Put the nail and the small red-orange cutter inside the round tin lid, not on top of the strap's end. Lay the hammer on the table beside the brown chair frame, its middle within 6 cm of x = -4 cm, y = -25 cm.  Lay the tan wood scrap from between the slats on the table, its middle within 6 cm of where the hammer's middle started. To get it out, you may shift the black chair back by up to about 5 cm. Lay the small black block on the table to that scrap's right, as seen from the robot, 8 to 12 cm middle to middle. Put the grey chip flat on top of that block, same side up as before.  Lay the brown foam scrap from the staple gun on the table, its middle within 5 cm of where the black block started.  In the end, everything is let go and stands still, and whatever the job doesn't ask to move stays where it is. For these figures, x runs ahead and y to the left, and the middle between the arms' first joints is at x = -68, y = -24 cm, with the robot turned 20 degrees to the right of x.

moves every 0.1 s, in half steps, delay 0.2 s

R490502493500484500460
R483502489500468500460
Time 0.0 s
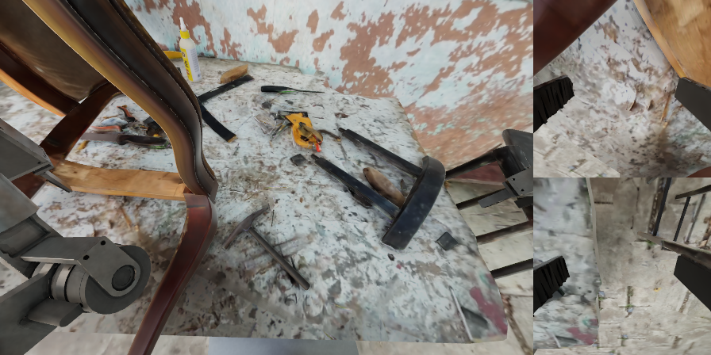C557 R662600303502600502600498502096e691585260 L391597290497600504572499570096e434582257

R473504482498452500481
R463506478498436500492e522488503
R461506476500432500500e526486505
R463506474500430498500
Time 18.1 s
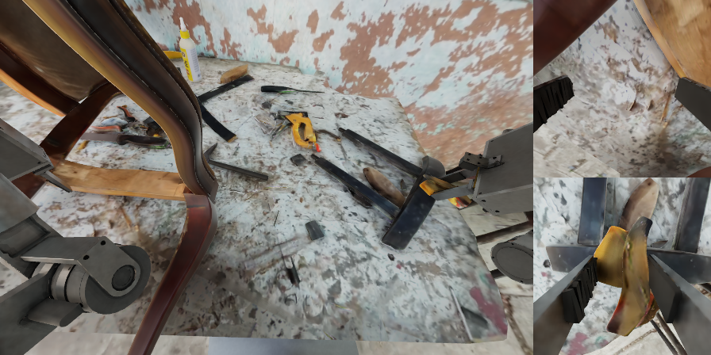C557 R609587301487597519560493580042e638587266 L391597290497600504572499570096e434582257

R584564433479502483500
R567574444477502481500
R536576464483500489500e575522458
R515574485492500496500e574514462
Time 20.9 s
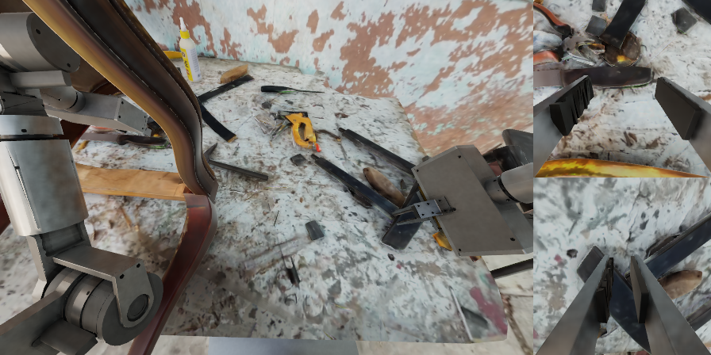C557 R580596289487598513477485596015e647575281 L419600350505588548599502486058e438583254

R375498513504468494500e391476486 L500508526
R375498509502466496500
R379506513502460494500
R377512515500456492500e401460478
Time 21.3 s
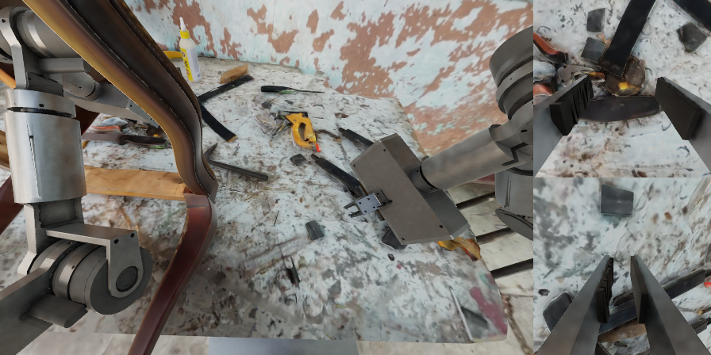C557 R553596293488598512453483587015e626569281 L419602359507588547598502482058e434579260

R393526510497446488500e404464468
R402542502491436485500
R426544506491440483500
R442542505493444486500
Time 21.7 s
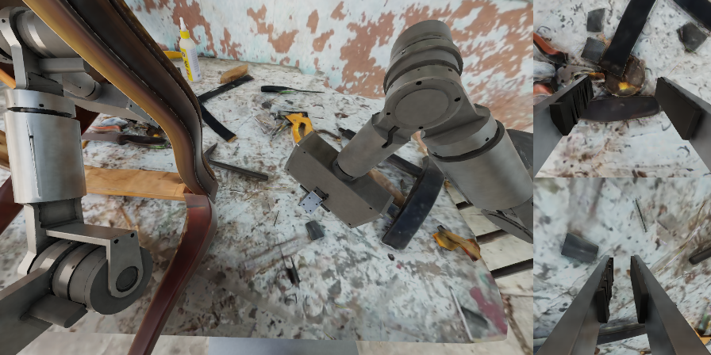C557 R528601296491599507422489562015e606559277 L419602359507588547598502482058e434579260

R464532504494464492500e440480458
R480524497496482496500
R490514495498492498500
hold
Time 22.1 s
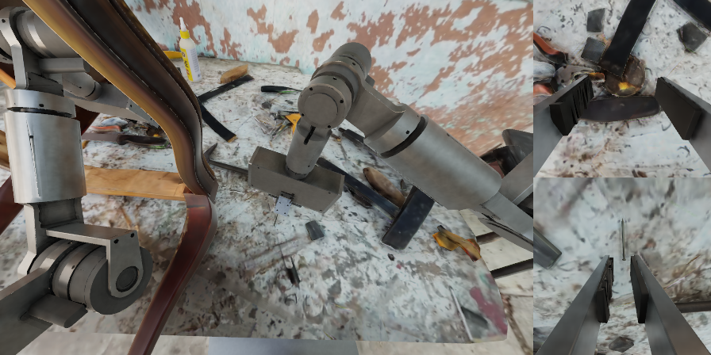C557 R517610297499600500405499531015e592551271 L419602359507588547598502482058e434579260

hold
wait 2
R500510500
R502520500
R502524500
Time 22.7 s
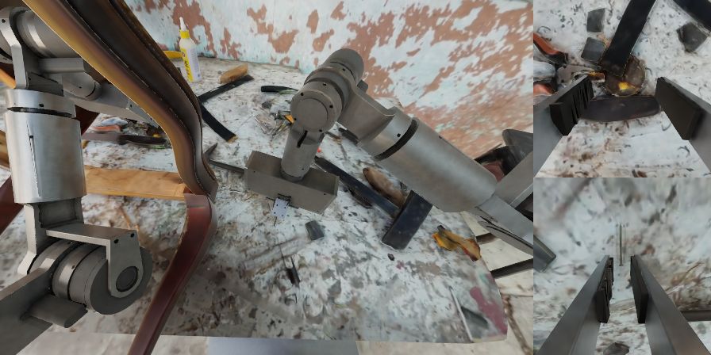C557 R517611297500600499405500530015e590551270 L419602359507588547598502482058e434579260

R502524500
R502522498
R500522500e493516482
R500514500500500500495e491512481
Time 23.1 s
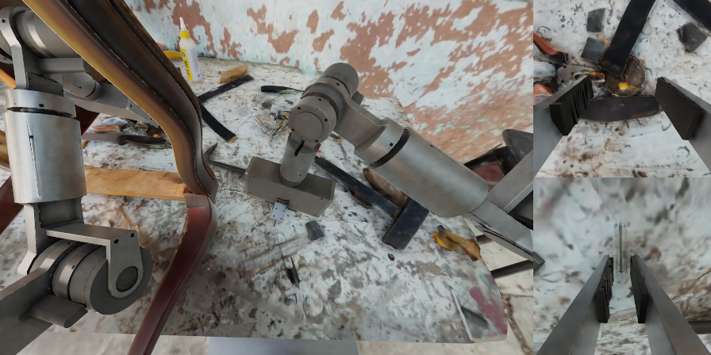C557 R517615297499600500405500530015e591553269 L419602359507588547598502482058e434579260

R498504494498500500495
R500500498500500500495
R500500500500498500495
R500502500500500500495
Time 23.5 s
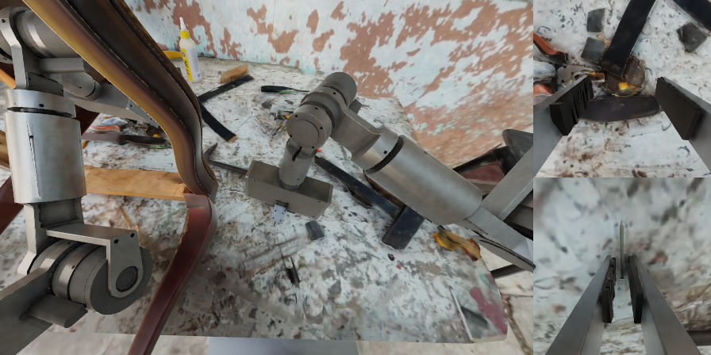C557 R517618297500600500405500530009e590555267 L419602359507588547598502482058e434579260

hold
hold
hold
R500476502 L522498507507506488495
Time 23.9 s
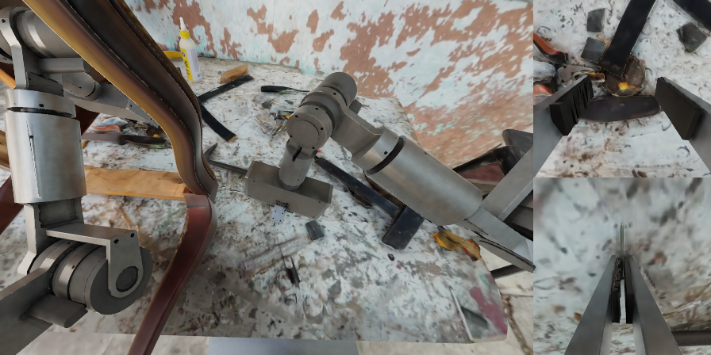C557 R517618297500600500405500530003e590555267 L419602359507588547598502482058e434579259

R500452504500502502507 L541494514515512477495
R489446519495514518500 L567486518524518465493
R480446535492524530500 L591476521533526456495
R477444549490534539500 L593456511534532458493
R473438557485542547500e543536511 L596438506536536460495
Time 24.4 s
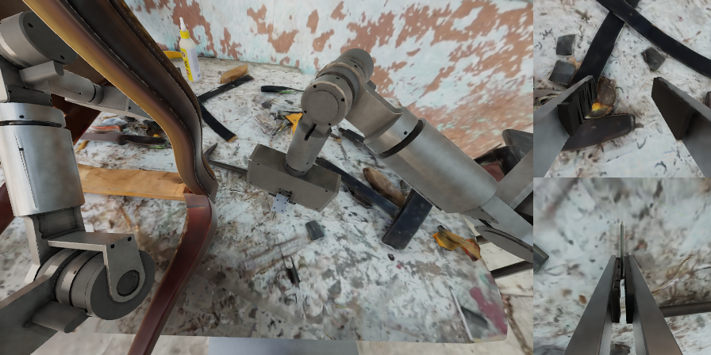C557 R515608300491600498407492537004e593554270 L431599363531576557594485469051e436582257

R477440559485544547500e536542498 L586422499534538470493
R473440557485544549500 L577412490533538478493
R472442561485542549500 L573406488535538478493
R474442561485542549500 L573406486533538480493
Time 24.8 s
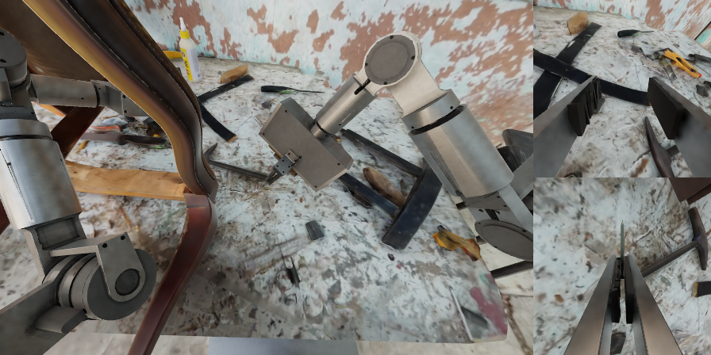C557 R509594312455589497431468565004e601561272 L452584364566546559574474438043e438583255

R474444561485542549500 L573406488533538482493
R472444563485542549500 L575402488533540480493
R472444563485544549500 L571406488531538480493
R472446563485544549500e485536447 L569410488531536480495
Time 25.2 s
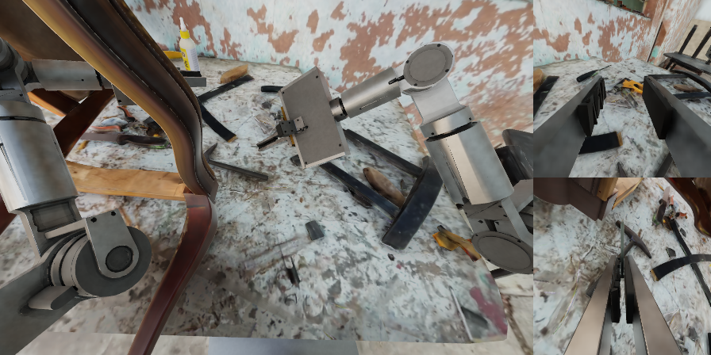C557 R502581326425565509472457586004e607570268 L469563361587520544547485413033e437578261

R473448559483540547500e477528447 L549434491523524485500
R471448558483540549500 L530456496514516493500
R472448561485542549500 L514480497506508496500
R470446560485542549500 L502494500
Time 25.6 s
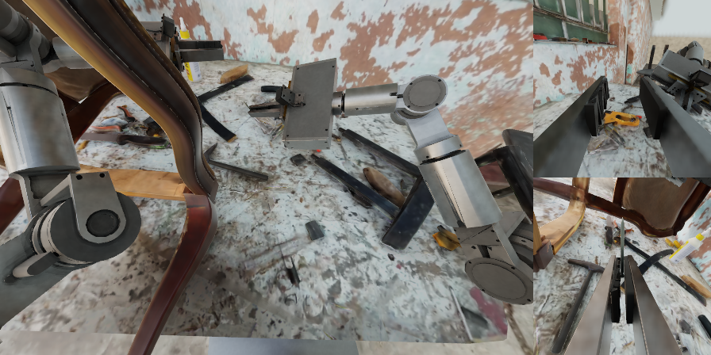C557 R495566343411532534524467592004e603577257 L482546358597501523523500403029e437569268

R471450556485540547500
R473454553485536543500e469486478
R470466534490526531500e480484497
R467478516495516518500
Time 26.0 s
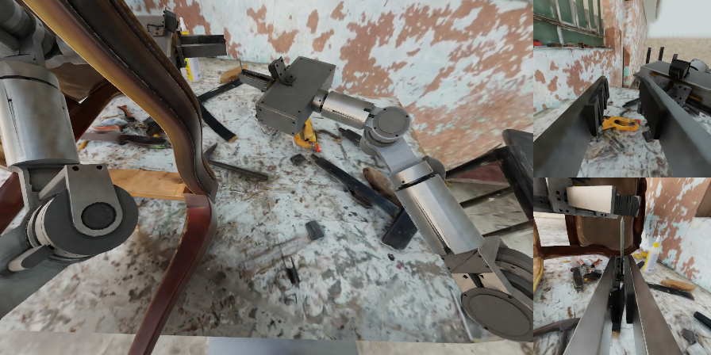C557 R490556355418508557556489582004e596577249 L483545358597500523523500403029e437568269

R466488504497508510500
R462496492
R478498493
R494498498e506500508
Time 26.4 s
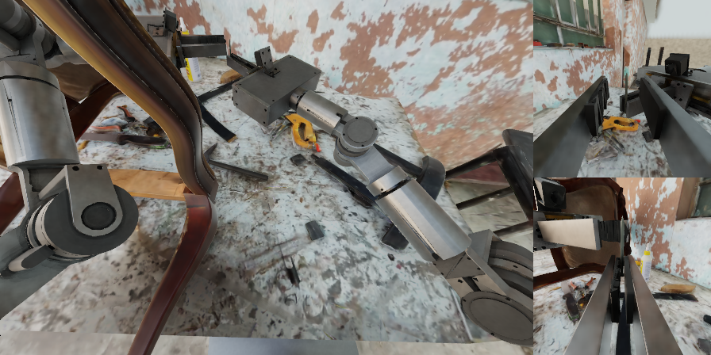C557 R483552358425500566566500575004e592573249 L483545358597500523523500403029e437568269

Re508502508
hold
hold
hold
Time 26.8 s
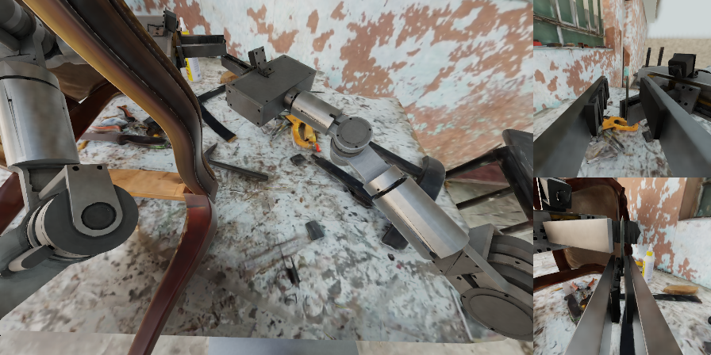C557 R481552358424500565565500576004e592573250 L483545358597500523523500403029e437568269

hold
hold
L500500500500500500472
L502500500500500500472
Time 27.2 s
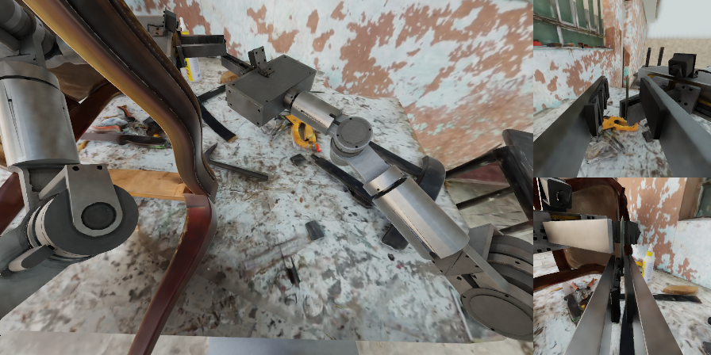C557 R481552358424500565565500576004e592572250 L483545358597500523523500403029e437568269

hold
hold
hold
hold
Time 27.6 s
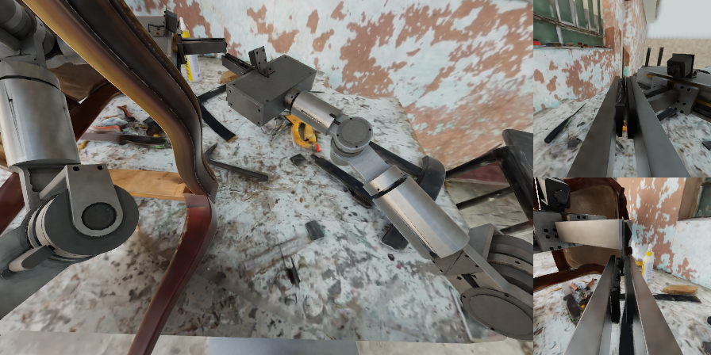C557 R481552358425500566566500575004e592573250 L483545358597500523523499403003e437568269

R500500498500500500515 L500500500502500500507
R500500498500500500515
hold
hold
R519506483
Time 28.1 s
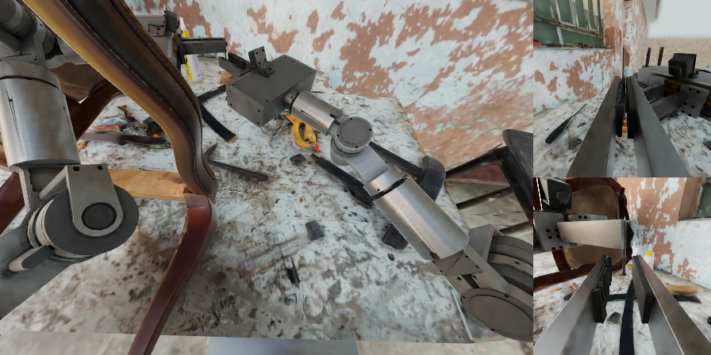C557 R481552358424500566566500576018e592573249 L483545358597500523523500403003e437568269

R538512470e518540465
R555532477485506489516e491524443 L484520503492492504500
R569548488471510478516 L470538506485484509500
R582558505455516475500 L451562509479476515500
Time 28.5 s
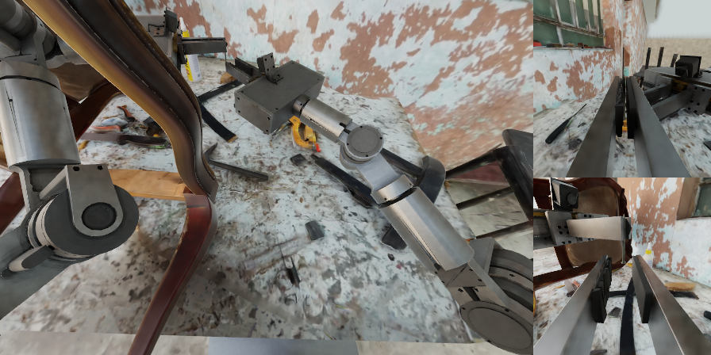C557 R487554354425503566566500575025e592576245 L482546358597500524524499403003e437569268

R583564513450520469500e470462506 L435582512471468516500
R585560513450520467500e493466548 L431590512469464518500
R591560515452518463500 L429592510467462518500
R591560513452518465500 L429592510467462518500
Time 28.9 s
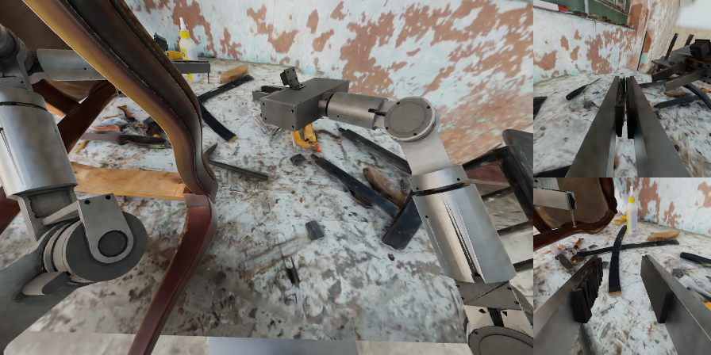C557 R504569354438542566575509565034e585571240 L470561361589518543545486412003e437576262

R596562510452518467500e525458590 L427594512469464520500
R598562506456518469500e541468593 L427592510469464520500
R604562510462518470500 L427590510467464520500
R600562504462514470500 L421584509468472530500
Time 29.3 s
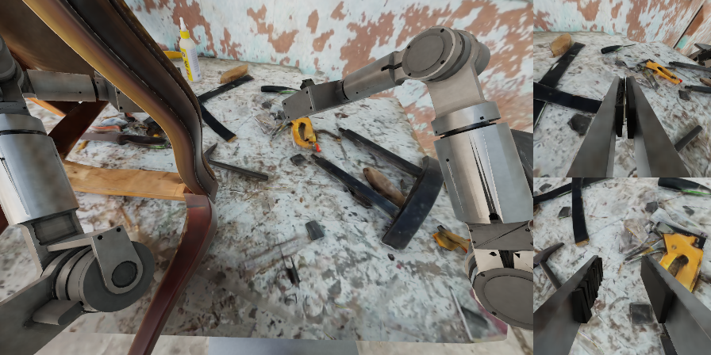C557 R524584355462579549586510551034e587561255 L453582364569543559571475434003e437582256

R598562500460514472500 L413576509470480538500
R586562499465514476500 L411558509471492546500
R570556502473510480500 L418540505473506551500
R542550500485506489500 L438522504482508539500
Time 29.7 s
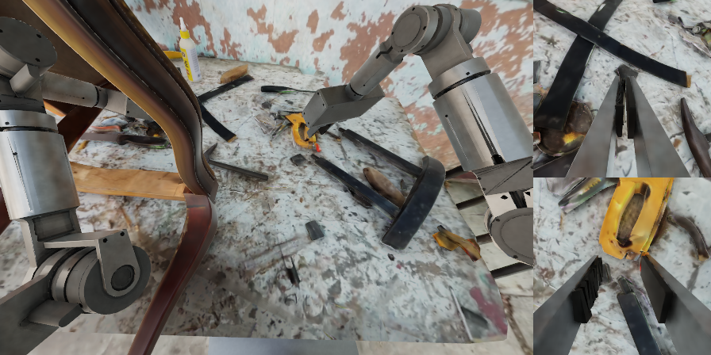C557 R546599354487596524592503539034e594552270 L435600366542572556588483455003e433582258

R516542503 L460510504491506525500
R504524498 L482502503495504512500
R502506498e508500508 L496498502
Re508496508
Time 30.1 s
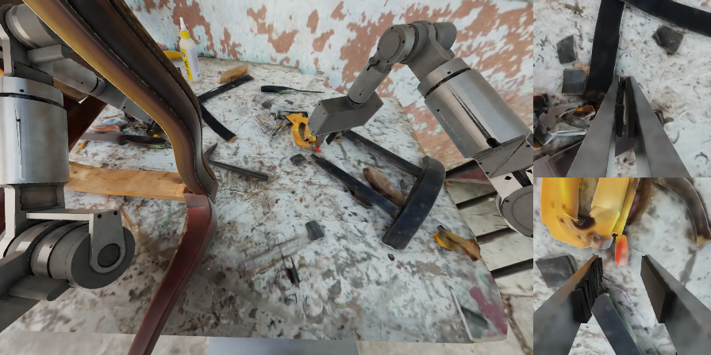C557 R553609355494599516594500535034e598549276 L424605366524586544588500452003e426577264

hold
hold
hold
hold
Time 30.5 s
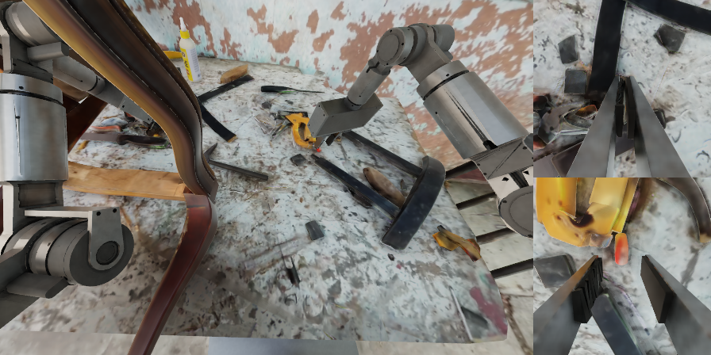C557 R553609354494599515594500535034e599550276 L423605366524587544588500452003e426576265

hold
R500510502 L496516504500500500490
R500522504498502500500 L492534506
R500524504 L494534502
R500524504 L498528500
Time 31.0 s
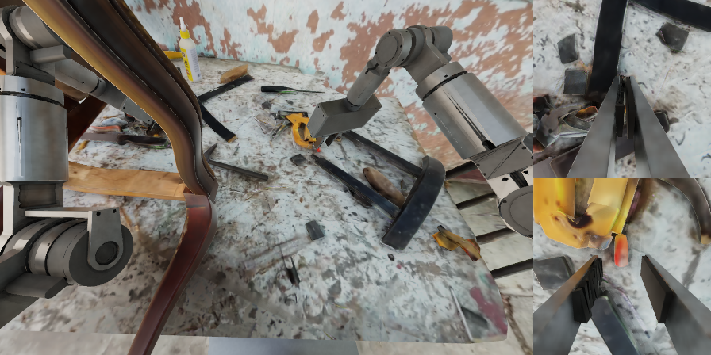C557 R553611355494599515594500535034e599550276 L423607367524586544588500452003e425577264

R498524502500502500500 L500516500500500500514
R498524502 L500504500500500500509
R500514502500502500475
R502502500500502500475
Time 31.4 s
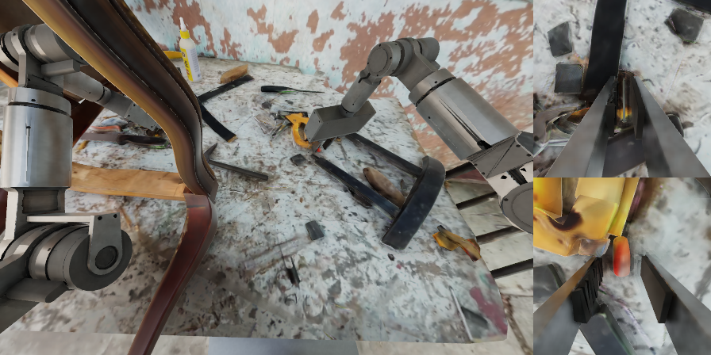C557 R553616356494599515594500534034e600550277 L422611367524587544588500452012e425578263

R500500500500502500492
hold
hold
hold
